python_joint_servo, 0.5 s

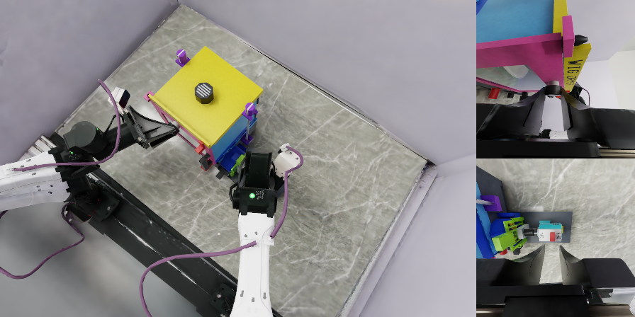R joints 31 96 75 -44 17 31, 338 -141 129, 49 -3 -87, -7 -100 0, 33. L joints -24 52 21 28 0 -82, 297 134 253, 91 -42 -4, -2 -14 99, 34. Camera 201 -149 883, 20 15 -97, 58 -81 0
right.servo_j([0.533, 1.681, 1.301, -0.760, 0.289, 0.548])
right.gripper.move(0.033)
left.servo_j([-0.420, 0.901, 0.373, 0.489, 0.000, -1.433])
left.gripper.move(0.034)

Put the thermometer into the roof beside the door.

right.gripper.move(0.034)
left.servo_j([-0.421, 0.904, 0.369, 0.495, 0.024, -1.432])
left.gripper.move(0.058)
